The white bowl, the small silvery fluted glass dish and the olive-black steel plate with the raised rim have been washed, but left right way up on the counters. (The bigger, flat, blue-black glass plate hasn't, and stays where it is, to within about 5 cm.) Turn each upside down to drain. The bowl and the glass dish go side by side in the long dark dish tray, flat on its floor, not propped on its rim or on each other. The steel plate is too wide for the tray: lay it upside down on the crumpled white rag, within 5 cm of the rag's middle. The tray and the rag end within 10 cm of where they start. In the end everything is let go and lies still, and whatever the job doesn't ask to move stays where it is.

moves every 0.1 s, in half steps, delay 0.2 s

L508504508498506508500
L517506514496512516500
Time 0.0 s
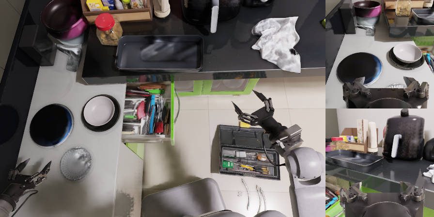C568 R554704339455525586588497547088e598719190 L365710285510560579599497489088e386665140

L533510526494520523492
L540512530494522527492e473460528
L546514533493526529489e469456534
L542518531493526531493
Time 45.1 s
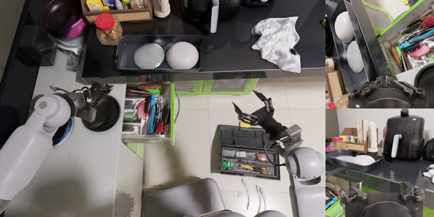C568 R554704339455525586588497547088e598719190 L429707352533573560464568436008e367647224

L461532448500494498500
L461532450500492498505
L463534450500492500505
L464532450500494500500
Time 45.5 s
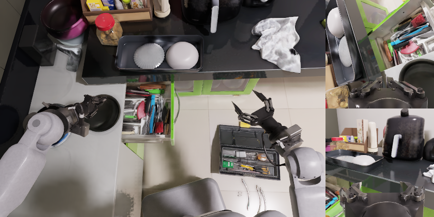C568 R554704339455525586588497547088e598719190 L420712342530573562468569435009e364650212

L463532448498494500500
L461532448498494500500
L463532450500494500500
L463532450500494500500
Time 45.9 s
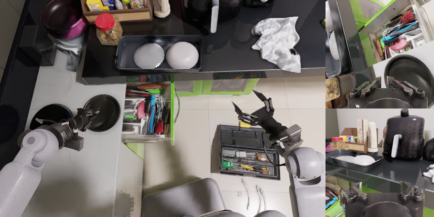C568 R554704339455525586588497547088e598719190 L412718332527573563471568433013e363652200

L463532448500494498500
L463534450500494498500
L463538450498492500500
L478524470
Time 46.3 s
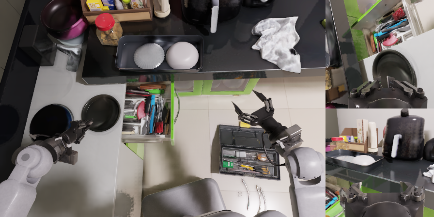C568 R554704339455525586588497547088e598719190 L405723324524572565474569432013e363653189

L484526480500498500505
L484532482502498500505
L481540475
L493524486
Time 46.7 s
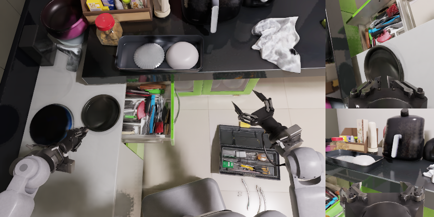C568 R554704339455525586588497547088e598719190 L400728318522572566476569432015e364654182

L494518490499498498500
L492518492
L488522491
L492520492500498500500
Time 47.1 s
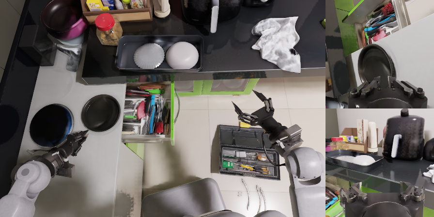C568 R554704339455525586588497547088e598719190 L398733315521572565478569431017e365654180

L492516492
L494516492
L495514495
L493516494500498500500
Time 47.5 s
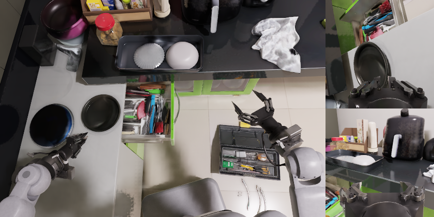C568 R554704339455525586588497547088e598719190 L396736314521572566478569431017e365655179

L495510495
L499506498
hold
hold
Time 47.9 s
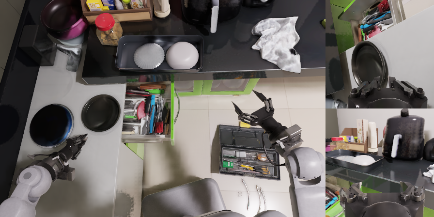C568 R554704339455525586588497547088e598719190 L395738313520572566479569431017e365655180

L505520515
L509538531
L511548533
L507544532
L506532526
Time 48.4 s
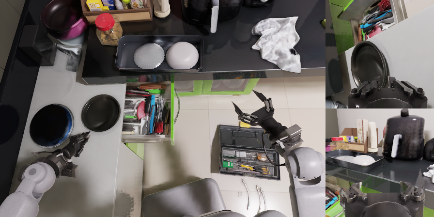C568 R554704339455525586588497547088e598719190 L397743318520572566479569431017e364655185

L505524524
L503518521
L503518521
L502514511e498492524
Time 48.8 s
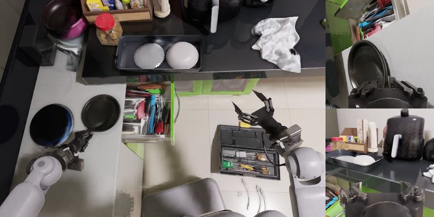C568 R554704339455525586588497547088e598719190 L398747323520572566479569431017e363656192

L500512502e499490512
L495506497500500502493
L496506499500500500493
L498504500500500500485
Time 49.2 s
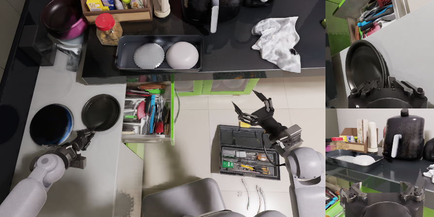C568 R554704339455525586588497547088e598719190 L399750324520573566479569431016e363655196

L498502500500500500488
L500502500500500500495
hold
hold
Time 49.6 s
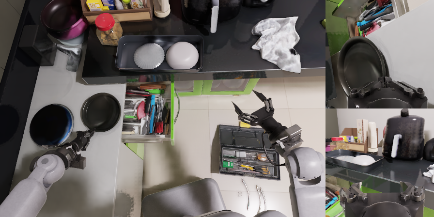C568 R554704339455525586588497547088e598719190 L399751324520573566479569431002e363655196

hold
L500486500
L498470500
L499442498
L500422498
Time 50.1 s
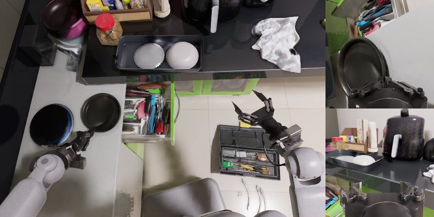C568 R554704339455525586588497547088e598719190 L398749323520573565479568430002e363654194

L499408496
L499402496
L500434502
L503470507
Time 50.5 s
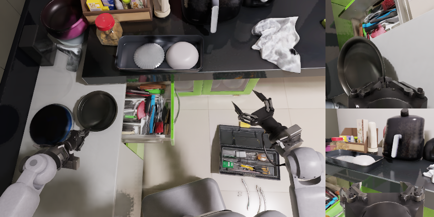C568 R554704339455525586588497547088e598719190 L397735321520574565479568429002e363653189

L502496500
L502496500
L502496500
L502496500
L500496500
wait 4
L519476505506506501499
L537456507509514504499
Re528474494 L549442512513516505499
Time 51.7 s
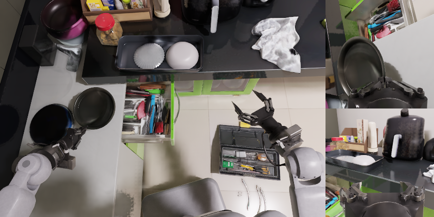C568 R554704339455525586588497547088e599718189 L399730322521572566478569432002e364653186

Re537464492 L549440512513516505499
R499506498 L549442510514518503499
L531460507510512502499
Re532466495 L533464510510510502499
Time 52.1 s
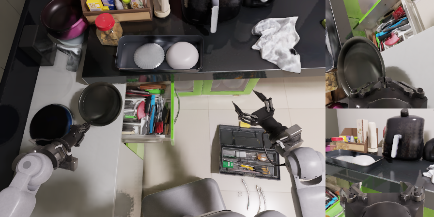C568 R554705339455525586588497547088e603714189 L409718324527567569467574441002e364653185

Re542456496 L546458515513514505499
R500504500 L550456516514514503499
L551470518512514503499
Re531466499 L556478524514514503499
